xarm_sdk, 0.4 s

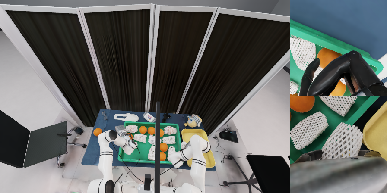R 352 -319 122, 25 24 -94, 70 -71 0, 61, tips -14 87 130, -23 138 141, -26 81 85, -45 81 83, -54 83 61. L 453 249 112, 12 -17 -98, 89 45 3, 79, tips 15 77 134, 28 144 140, 27 81 83, 47 80 82, 56 81 61. Camera -63 30 1229, 67 3 -75, 7 -100 2
right.set_servo_cartesian([352.0, -318.8, 122.3, 179.7, -20.3, 44.9])
right.set_gripper_position(531)
right.move_thumb(-14.1, 86.9, 129.8)
right.move_index(-23.2, 137.8, 140.5)
right.move_middle(-25.8, 80.5, 84.9)
right.move_ring(-44.6, 81.4, 83.5)
right.move_little(-54.4, 83.4, 60.5)
left.set_servo_cartesian([453.1, 248.8, 111.7, 178.1, 11.8, 116.6])
left.set_gripper_position(703)
left.move_thumb(15.3, 77.2, 134.3)
left.move_index(27.7, 144.0, 140.3)
left.move_middle(27.5, 81.4, 82.5)
left.move_ring(47.0, 80.2, 82.5)
left.move_little(56.4, 81.4, 61.0)

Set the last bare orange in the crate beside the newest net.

right.set_servo_cartesian([401.1, -207.8, 122.9, 180.0, -21.0, 77.9])
right.set_gripper_position(142)
right.move_index(-23.2, 137.5, 140.5)
left.set_servo_cartesian([458.6, 330.8, 116.3, 176.7, 13.7, 110.3])
left.set_gripper_position(850)
left.move_thumb(15.9, 72.6, 136.9)
left.move_index(27.1, 149.0, 139.7)
